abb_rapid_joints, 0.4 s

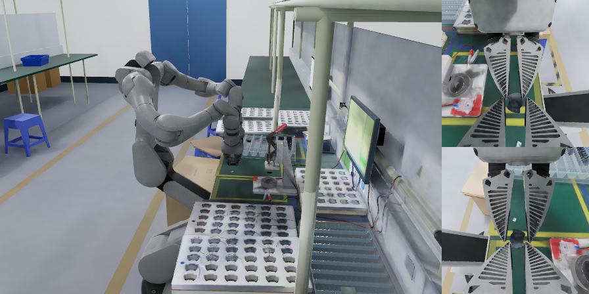R joints -34 -58 -60 -126 26 -53 56, 412 -21 96, -1 52 -85, 100 2 0, 25. L joints 36 55 56 -128 -24 59 -57, 410 8 105, 0 -53 -85, -100 0 0, 40. Camera 539 -1765 818, -10 93 -34, 99 11 0
T_ROB_R: MoveAbsJ [-33.7,-57.8,-59.8,-125.8,26.1,-53.5,56.0], vmax, fine, tool0;
T_ROB_R: g_MoveTo 25.0;
T_ROB_L: MoveAbsJ [36.4,54.7,55.5,-127.6,-24.0,58.8,-56.8], vmax, fine, tool0;
T_ROB_L: g_MoveTo 39.7;

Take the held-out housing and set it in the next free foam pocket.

T_ROB_R: MoveAbsJ [-34.4,-60.5,-57.7,-127.6,28.0,-54.0,55.5], vmax, fine, tool0;
T_ROB_R: g_MoveTo 21.0;
T_ROB_L: MoveAbsJ [36.6,57.5,53.0,-129.3,-25.7,59.4,-57.5], vmax, fine, tool0;
T_ROB_L: g_MoveTo 40.4;
